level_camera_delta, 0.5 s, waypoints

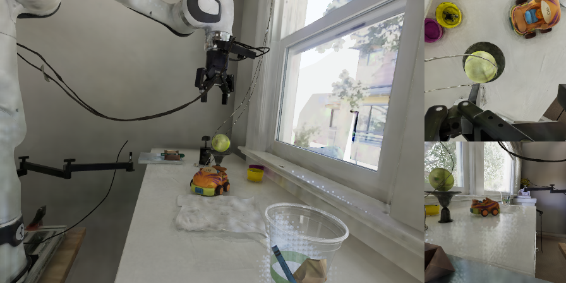R 5 -22 778, 2 100 -1, -75 0 -66, 88. Camera 232, 1 13 99, 100 -8 0

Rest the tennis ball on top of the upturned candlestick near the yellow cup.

R495502497501499502499
